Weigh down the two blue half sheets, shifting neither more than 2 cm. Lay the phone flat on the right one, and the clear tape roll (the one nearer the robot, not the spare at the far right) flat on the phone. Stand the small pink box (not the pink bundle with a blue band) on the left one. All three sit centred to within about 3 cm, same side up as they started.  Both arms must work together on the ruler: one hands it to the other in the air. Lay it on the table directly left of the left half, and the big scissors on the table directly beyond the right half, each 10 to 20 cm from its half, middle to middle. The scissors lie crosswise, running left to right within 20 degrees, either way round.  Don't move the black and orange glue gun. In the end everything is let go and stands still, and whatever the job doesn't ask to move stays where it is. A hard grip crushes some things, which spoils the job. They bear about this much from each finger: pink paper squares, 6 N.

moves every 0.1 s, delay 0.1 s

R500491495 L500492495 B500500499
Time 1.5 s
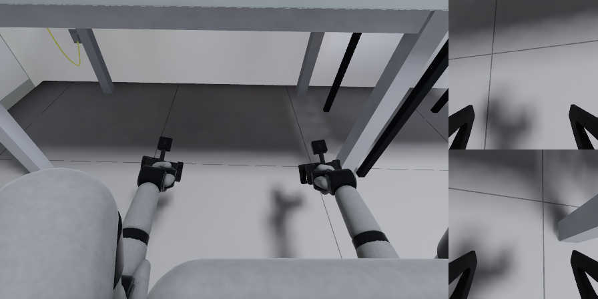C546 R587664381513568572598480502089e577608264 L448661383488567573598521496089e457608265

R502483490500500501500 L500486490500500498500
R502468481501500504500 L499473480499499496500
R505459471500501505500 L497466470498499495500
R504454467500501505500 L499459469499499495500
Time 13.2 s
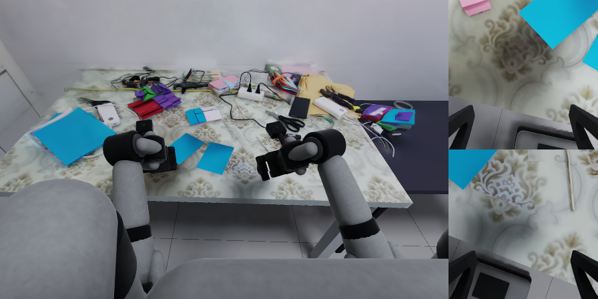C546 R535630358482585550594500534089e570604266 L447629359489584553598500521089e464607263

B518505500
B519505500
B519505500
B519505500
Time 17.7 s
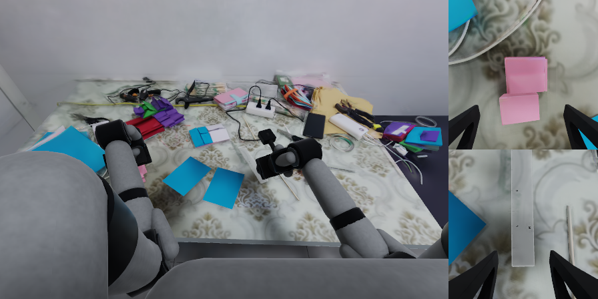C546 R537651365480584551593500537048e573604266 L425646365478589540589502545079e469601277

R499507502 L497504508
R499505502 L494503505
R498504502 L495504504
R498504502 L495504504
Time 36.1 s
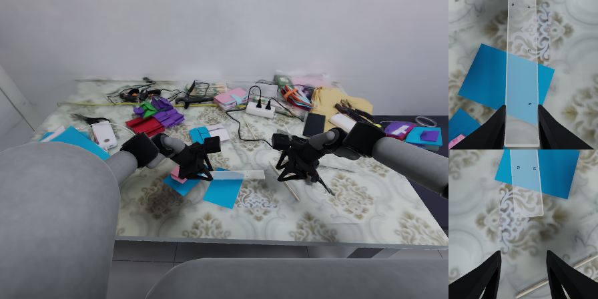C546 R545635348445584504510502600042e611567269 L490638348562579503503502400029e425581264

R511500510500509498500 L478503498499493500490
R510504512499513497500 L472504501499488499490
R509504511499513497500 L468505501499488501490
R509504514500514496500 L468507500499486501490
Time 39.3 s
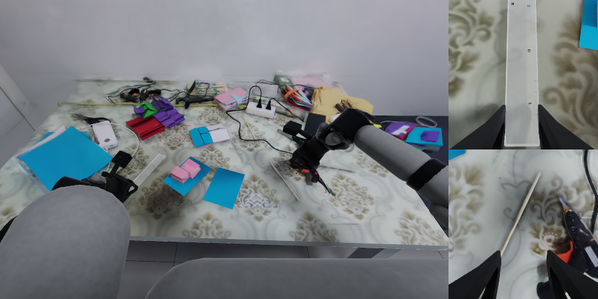C546 R562642364472593524566501575043e602575276 L426661354527579555590500456029e425591246

L501506501
L501504501
hold
L500498503
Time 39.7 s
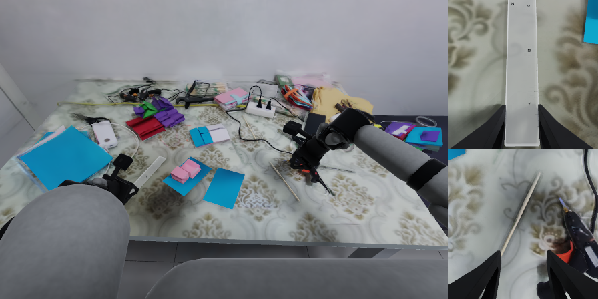C546 R562642364472593524566501575043e602575276 L426663354527579555590499456029e425591247

L500498502
L500498502
hold
hold
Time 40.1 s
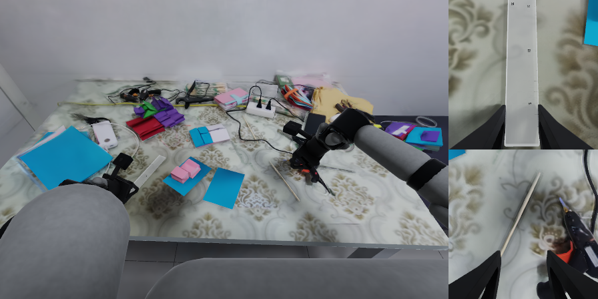C546 R562642364472593524566501575043e602575276 L426662354527579556590500456029e425591247

hold
hold
hold
L500500500500500500523
L500499500500500500523
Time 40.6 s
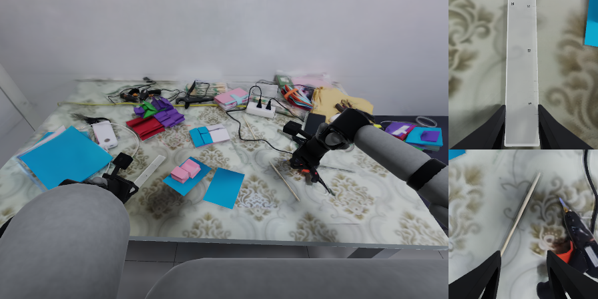C546 R562642364472593524566501575043e602575276 L426662355527579556590500456034e425591247

L500499500500500500517
hold
hold
hold
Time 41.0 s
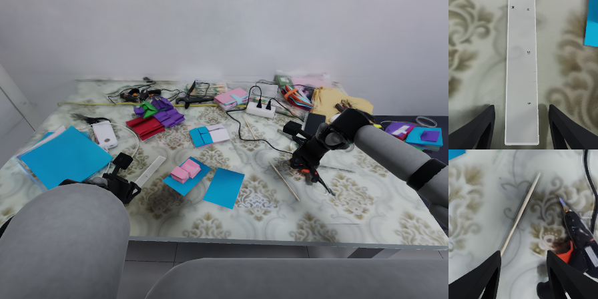C546 R562642364472593524566501575043e602575276 L426662355527578556590500456050e425591246

hold
L500491500
L500483500
L499466499500498500500
L498455497500496501500
L498454493501490501500
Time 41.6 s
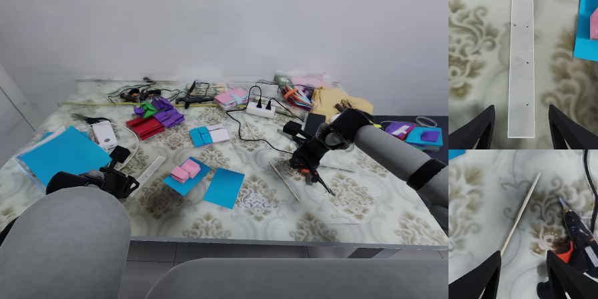C546 R562642364472593524566501575043e602575276 L426649355526578558591500459050e424590244

L500459489501484500500
L502469486500482499500
L505473487501483497500
L503479491501487498500
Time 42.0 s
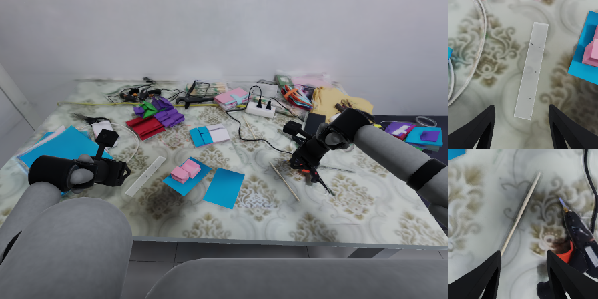C546 R562642364472593524566501575043e602575276 L424633351509576564599501484050e427594239

L502485494501491499500
L502493496500495499500
L501495499
L501499499
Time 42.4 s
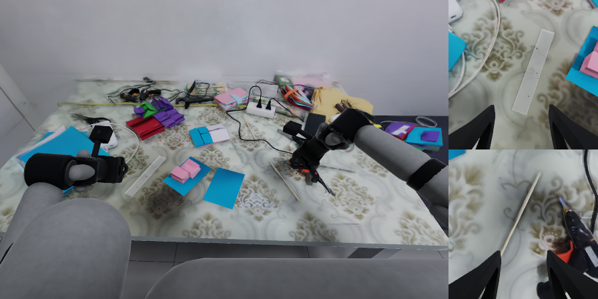C546 R562642364472593524566501575043e602575276 L425631350506576565600501490050e431598239

L501499499
L501499499
hold
hold
hold
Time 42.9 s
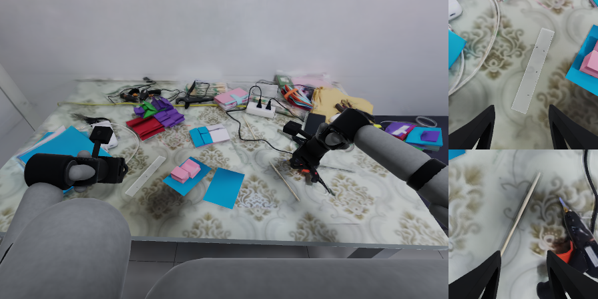C546 R562642364472593524566501575043e602575276 L425631350506576565600500491050e431598239

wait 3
B506499500
B510498500
B515497500
B518495500
B518495500
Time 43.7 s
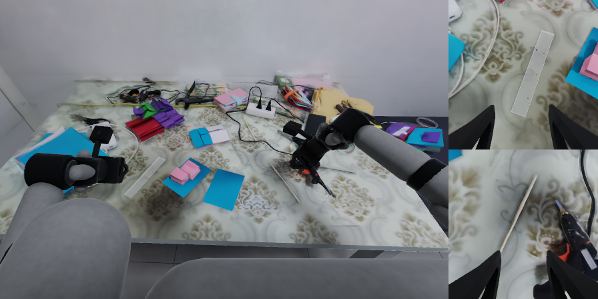C546 R560640373472593524566501575043e601573285 L423629358506576565600500491050e430597247

B518494500
B518494500
B518494500
B519494500
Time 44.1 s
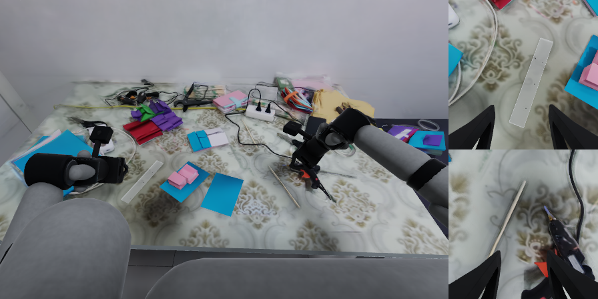C546 R560635370471593524565501576043e603568283 L424624354505576565600500492050e432592243

B519494500
B519494500
B518494500
B518495500
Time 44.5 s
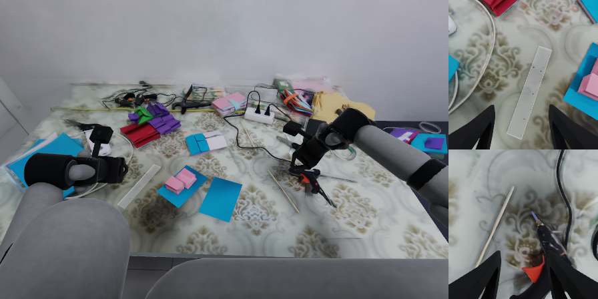C545 R558637376471593524565501576043e600571289 L422626360505576565600500492050e430594249

B518495500
B518495500
B518494500
B518494500
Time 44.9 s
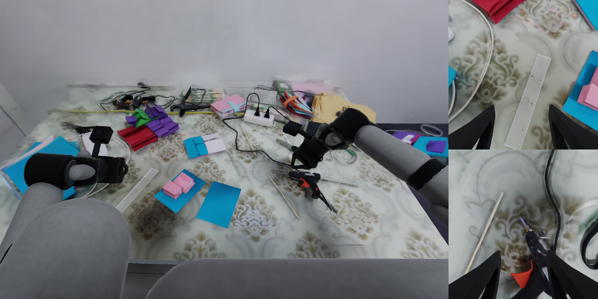C546 R560640372471593523565501576043e602573285 L423629355505576565600500493050e432596244

B518494500
B518494500
B519494500
B519494500
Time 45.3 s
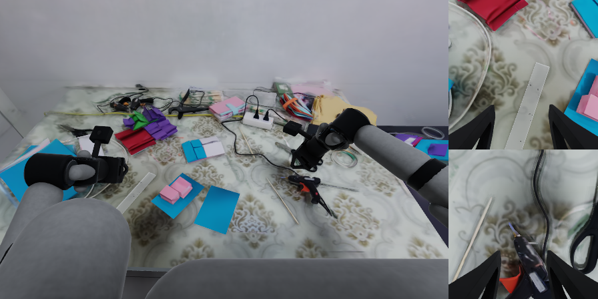C546 R560637370471593524565501576043e602570282 L424626354505576565600500492050e432594243

B519494500
B518494500
B518495500
B518495500
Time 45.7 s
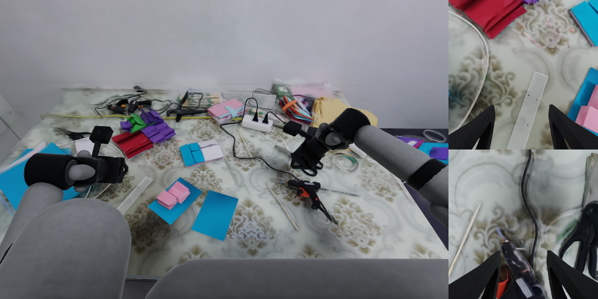C546 R559641373472593524566501575043e600574285 L423629359506576565600500491050e429597248

B518495500
B518494500
B518494500
B518494500
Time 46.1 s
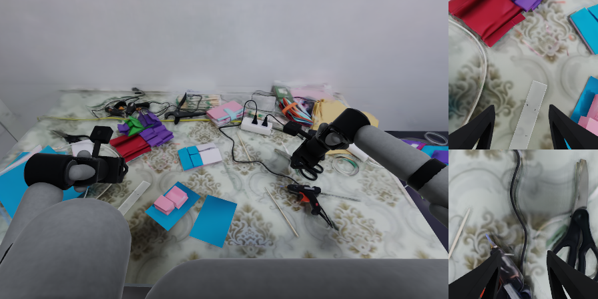C545 R558640372471593524565501576043e599573285 L421629357505576565600500492050e429596246

B518494500
B519494500
B519494500
B519494500
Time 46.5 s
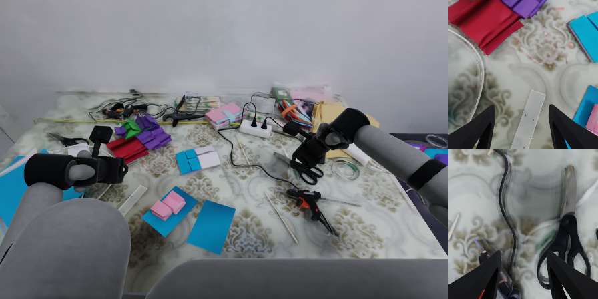C545 R560639372471593524565501576043e602572285 L423628356505576565600500492050e431595245

B518494500
B518495500
B518495500
B518495500
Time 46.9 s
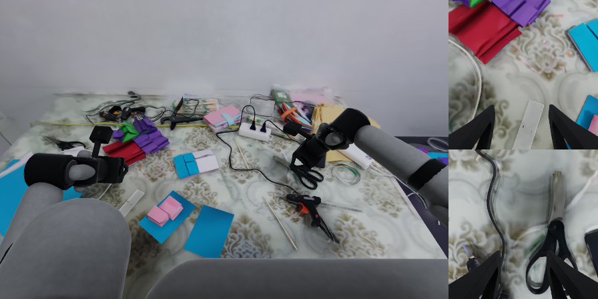C545 R560639371471593524566501575043e601572283 L423627356506576565600500491050e430595245

B518494500
B518494500
B518494500
B518494500
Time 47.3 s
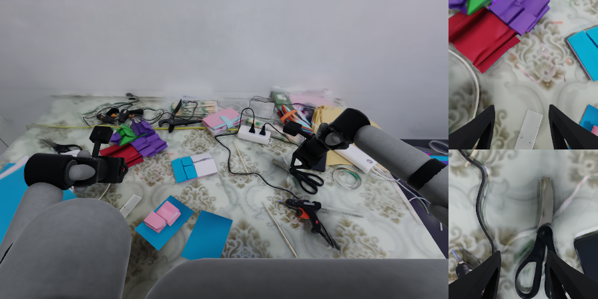C546 R563643368471593524565501576043e605576280 L427632352505576565600500492050e434599242

B518494500
B518494500
B519494500
B519494500
